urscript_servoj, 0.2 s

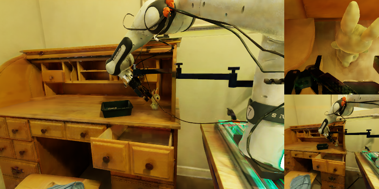R joints -29 63 -13 -60 -13 84 -33, 411 -441 59, -71 5 -70, 4 100 2, 83. Camera 233 402 266, 26 -95 -20, -97 -26 -3
servoj([-0.5028, 1.0948, -0.2310, -1.0532, -0.2213, 1.4732, -0.5805])
rq_move(0)

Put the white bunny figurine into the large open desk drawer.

servoj([-0.5020, 1.1281, -0.2456, -1.0268, -0.2148, 1.4037, -0.5464])
